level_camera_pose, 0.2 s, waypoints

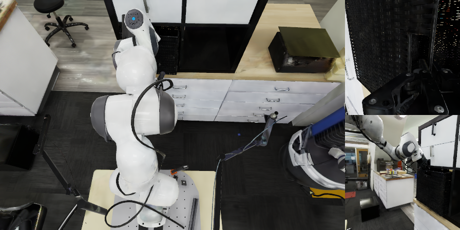R -124 699 832, 4 76 65, 6 -65 76, 10. Camera 1047, 0 89 45, 100 0 0
R469675458504576565506435576010

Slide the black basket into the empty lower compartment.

R470674449502588548505452588000
